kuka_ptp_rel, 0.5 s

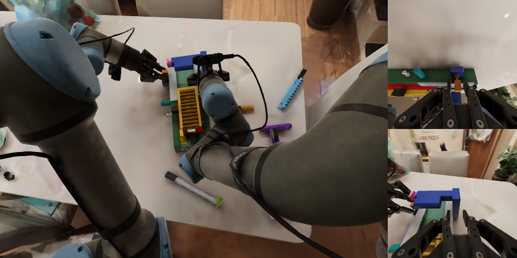R joints -37 -127 -109 14 61 24, 642 112 102, 80 22 -57, 26 -97 0, 36. L joints -62 -121 -99 -64 46 -71, 653 280 66, 17 -68 -71, 97 25 -1, 35. Camera 84 12 758, 45 15 -88, 16 -98 -8

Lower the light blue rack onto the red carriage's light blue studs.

R: GRIP(36.2)
L: PTP_REL {A1 1.77, A2 1.72, A3 1.36, A4 -4.75, A5 0.46, A6 2.34}
L: GRIP(35.6)
